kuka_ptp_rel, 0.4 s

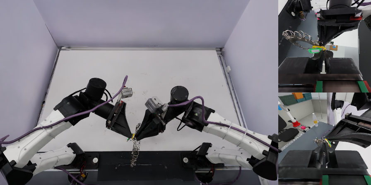R joints 55 60 52 2 -68 -2, 27 8 322, -54 84 -5, 84 54 -7, 2. L joints -44 58 60 -36 66 -53, 34 41 331, -39 -89 -24, -18 -19 97, 2. Camera -172 9 946, 52 0 -86, -1 -100 0

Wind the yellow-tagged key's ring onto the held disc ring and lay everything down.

R: PTP_REL {A1 0.14, A2 0.05, A3 0.01, A4 -0.11, A5 0.47, A6 -0.27}
R: GRIP(0.0)
L: PTP_REL {A1 0.04, A2 0.07, A3 0.07, A4 -0.12, A5 -0.87, A6 -0.19}
L: GRIP(0.0)
